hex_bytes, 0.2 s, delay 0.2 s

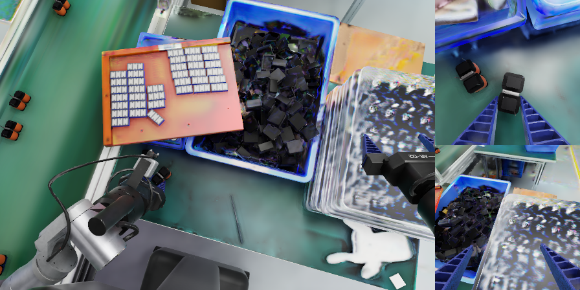R 335 509 144, 1 60 80, 100 -1 0, 103. L -167 776 97, 26 83 49, 89 -1 -47, 34. Camera 820, 0 97 25, 100 0 0

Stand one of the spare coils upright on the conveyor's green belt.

80080080080080080000076A7BC75E69E7FA9F7FFF
